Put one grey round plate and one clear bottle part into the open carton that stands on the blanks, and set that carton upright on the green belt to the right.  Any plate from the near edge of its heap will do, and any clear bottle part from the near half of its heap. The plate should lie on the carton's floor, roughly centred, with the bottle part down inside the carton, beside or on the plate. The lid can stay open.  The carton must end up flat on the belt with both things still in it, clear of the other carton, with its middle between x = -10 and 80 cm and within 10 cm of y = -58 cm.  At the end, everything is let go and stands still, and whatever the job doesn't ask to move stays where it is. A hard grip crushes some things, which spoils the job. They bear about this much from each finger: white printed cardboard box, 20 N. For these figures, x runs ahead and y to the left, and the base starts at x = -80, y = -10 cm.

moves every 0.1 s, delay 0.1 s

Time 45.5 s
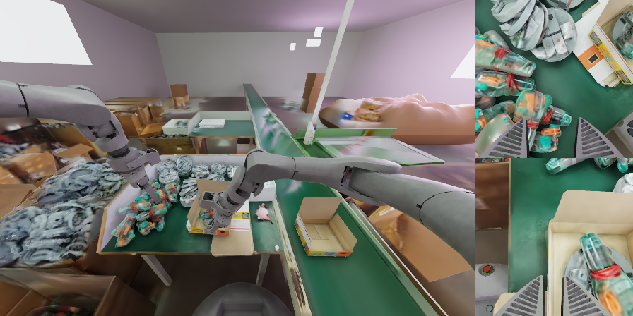C532 R470645338455589511509492599021e580565311 L410617355507599511576501435058e391489279 E500533

R496506506
R497508504
R498508501
R498508499
R499508498e501495502
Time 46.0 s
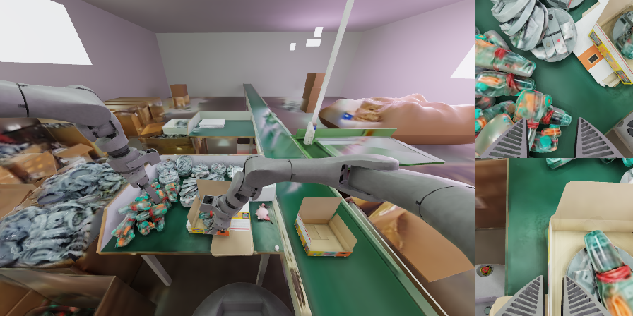C532 R469649340455588512510492599021e580563312 L410617355507599511576501435058e391489279 E500533

R499507498e501494503
R497502503
R498503502
R499504501
R499503500
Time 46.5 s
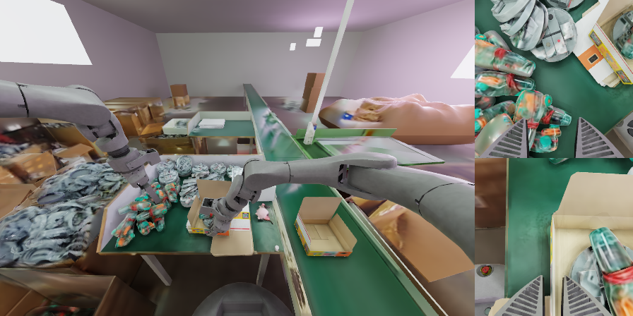C532 R469652339455588512510492599021e580562312 L410617355507599511576501435058e391489279 E500533

R499502499
hold
hold
hold
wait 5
R500500500500500500485
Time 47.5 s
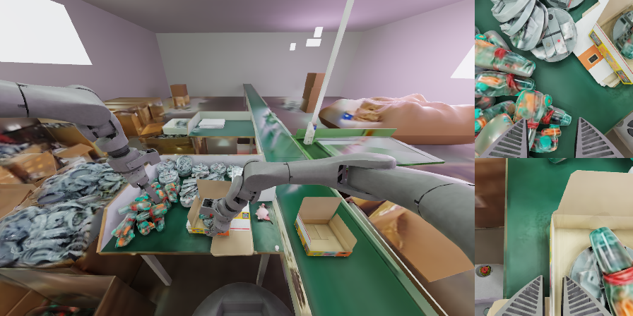C532 R469653339455588512510492599021e580562312 L410617355507599511576501435058e391489279 E500533

R500499500500500500485
hold
hold
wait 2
R500486500
R500472500
